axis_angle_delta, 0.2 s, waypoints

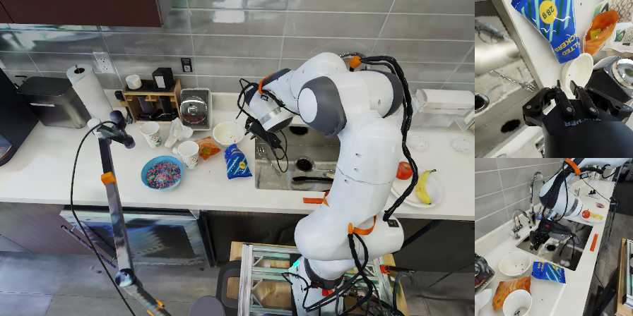R 556 259 263, 23 49 -84, 24 81 54, 31. Camera -267 249 1131, 62 5 -78, 8 -100 0

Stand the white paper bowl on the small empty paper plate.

position: 0.1 1.7 0.4; rotation: 0.58 0.44 -0.69 4.9; gripper: 3.2
